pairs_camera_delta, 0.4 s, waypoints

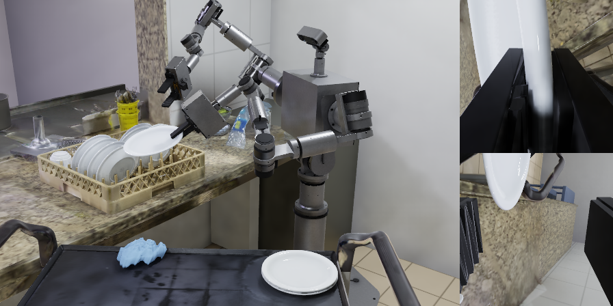R -235 -201 1880, -36 65 -66, -16 -75 -65, 51. L -181 -56 1754, -79 60 9, 57 68 47, 8. Camera 844, 0 -94 -34

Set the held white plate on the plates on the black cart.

R: grip=+1 | L: position x=+38 y=+115 z=-83 rotation rx=+4.7 ry=-20.7 rz=-17.6 grip=-7
